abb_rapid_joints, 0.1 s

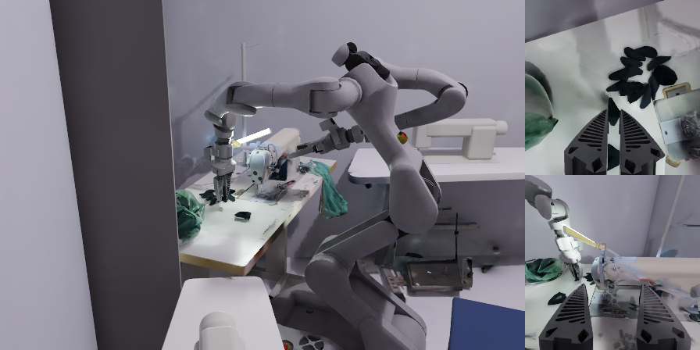R joints -142 3 9 -160 6 1 7, 282 -259 210, 93 1 -37, 2 -100 1, 119. L joints -39 1 117 -53 -161 50 49, 524 -43 50, 6 -3 -100, -29 -96 1, 25. Camera -327 1667 840, 34 -87 -34, -93 -37 0
T_ROB_R: MoveAbsJ [-142.1,3.3,8.7,-159.6,6.3,0.7,7.2], vmax, fine, tool0;
T_ROB_R: g_MoveTo 118.9;
T_ROB_L: MoveAbsJ [-39.1,1.5,117.2,-52.8,-161.0,49.7,48.7], vmax, fine, tool0;
T_ROB_L: g_MoveTo 25.0;

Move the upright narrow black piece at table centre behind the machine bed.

T_ROB_L: MoveAbsJ [-37.3,-5.9,117.2,-37.0,-151.8,58.3,38.0], vmax, fine, tool0;
T_ROB_L: g_MoveTo 23.1;
